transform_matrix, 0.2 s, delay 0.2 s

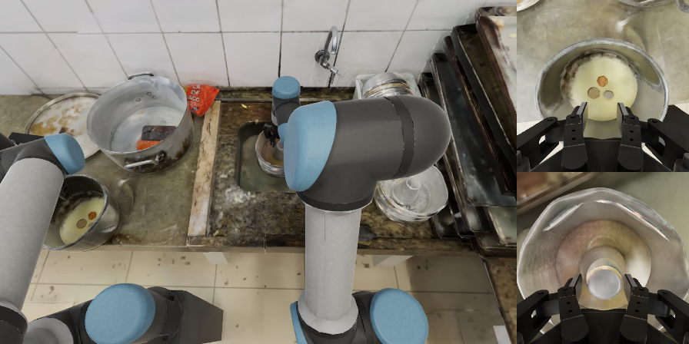R 562 -66 3, 0 1 -100, -43 -90 -1, 49. L 281 537 195, 0 0 -100, -14 -99 0, 36. Camera -29 -19 885, 48 3 -88, 2 -100 -2
right matrix: 0.904 -0.427 0.000 0.562 -0.427 -0.904 0.006 -0.066 -0.002 -0.006 -1.000 0.003; gripper: 0.049
left matrix: 0.990 -0.144 0.002 0.281 -0.144 -0.989 -0.004 0.537 0.003 0.004 -1.000 0.195; gripper: 0.036

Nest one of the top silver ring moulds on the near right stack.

right matrix: 0.902 -0.431 -0.003 0.562 -0.431 -0.902 0.006 -0.066 -0.005 -0.004 -1.000 0.004; gripper: 0.035
left matrix: 0.989 -0.145 0.007 0.283 -0.145 -0.989 -0.002 0.537 0.007 0.001 -1.000 0.227
